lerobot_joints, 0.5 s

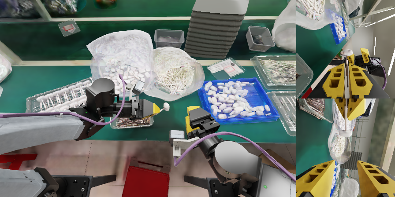R joints 61 48 11 17 40 -78, 220 -131 150, 91 32 -26, 23 11 97, 45. L joints -37 95 35 41 48 -64, 241 -22 138, 7 -97 -22, -17 -23 96, 5. Camera 61 -5 546, 48 2 -88, 1 -100 -2
{"right_j1.pos": 61.4, "right_j2.pos": 48.1, "right_j3.pos": 11.0, "right_j4.pos": 17.4, "right_j5.pos": 40.1, "right_j6.pos": -78.3, "right_grip.pos": 48, "left_j1.pos": -36.5, "left_j2.pos": 95.4, "left_j3.pos": 34.6, "left_j4.pos": 41.3, "left_j5.pos": 47.5, "left_j6.pos": -64.3, "left_grip.pos": 5}

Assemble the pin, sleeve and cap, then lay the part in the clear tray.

{"right_j1.pos": 56.0, "right_j2.pos": 43.5, "right_j3.pos": 11.3, "right_j4.pos": 15.3, "right_j5.pos": 38.9, "right_j6.pos": -82.1, "right_grip.pos": 50, "left_j1.pos": -27.9, "left_j2.pos": 77.1, "left_j3.pos": 30.5, "left_j4.pos": 21.3, "left_j5.pos": 42.2, "left_j6.pos": -50.0, "left_grip.pos": 0}
